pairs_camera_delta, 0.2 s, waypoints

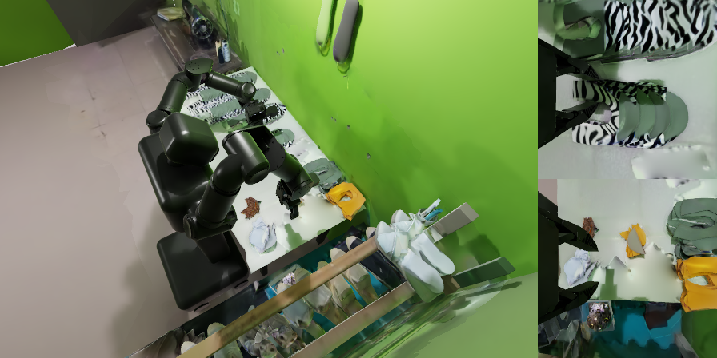R 82 134 1180, 1 51 86, 49 75 -44, 66. L -64 -223 1530, 0 51 86, 49 75 -44, 49. Camera 1225, 0 -51 -86

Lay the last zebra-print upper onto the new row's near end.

R: position x=+0 y=+0 z=+0 rotation rx=-0.1 ry=+0.0 rz=+0.0 grip=+1 | L: position x=+0 y=+0 z=+0 grip=-4
